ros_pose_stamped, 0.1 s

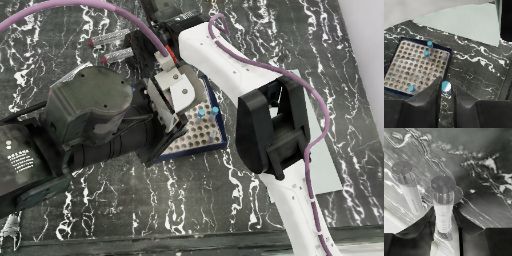R 518 70 19, 44 31 -84, -75 -39 -54, 21. L 241 -34 227, 48 -79 -39, -85 -52 0, 14. Camera 23 15 703, 41 -13 -90, 1 -99 14
right_pose: {position: {x: 0.5181, y: 0.0698, z: 0.0194}, orientation: {x: -0.824, y: 0.491, z: -0.114, w: 0.257}}
right_gripper: {position: 0.0209}
left_pose: {position: {x: 0.2408, y: -0.0336, z: 0.2273}, orientation: {x: 0.726, y: -0.407, z: 0.484, w: 0.270}}
left_gripper: {position: 0.0138}

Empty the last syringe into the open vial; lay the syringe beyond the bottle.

right_pose: {position: {x: 0.5181, y: 0.0691, z: 0.0206}, orientation: {x: -0.824, y: 0.492, z: -0.114, w: 0.258}}
right_gripper: {position: 0.0364}
left_gripper: {position: 0.0000}
